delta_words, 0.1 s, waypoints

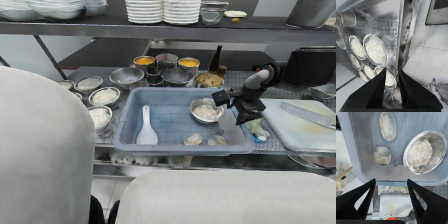R 250 318 298, -1 100 8, -9 -8 99, 75. L -349 353 224, 1 87 50, -1 50 -87, 28. Base. Camera 506, 1 72 70, 100 -1 0

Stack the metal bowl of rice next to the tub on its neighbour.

R left 36 down 8 away 1 tipaway 0 L left 9 down 20 away 20 ccw 1 close 1 B499500500
